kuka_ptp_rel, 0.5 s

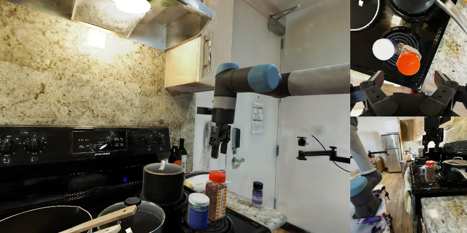R joints -184 -96 95 -92 -90 -23, 467 105 218, 7 0 -100, 34 -94 3, 85. Camera 75 600 332, 80 -60 1, -60 -80 5

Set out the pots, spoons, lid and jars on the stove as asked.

PTP_REL {A1 0.02, A2 0.08, A3 -0.09, A4 0.01, A5 0.00, A6 0.02}
GRIP(85.0)
